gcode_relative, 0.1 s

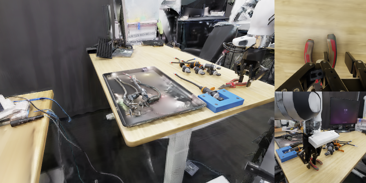R 360 -268 23, -1 0 -100, -96 28 1, 36. Camera 206 534 346, 66 -58 -48, -67 -74 -3

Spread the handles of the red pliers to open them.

G91 G1 X2.4 Y-0.9 Z-1.5 A0.0 B0.0 C0.0 S75.0
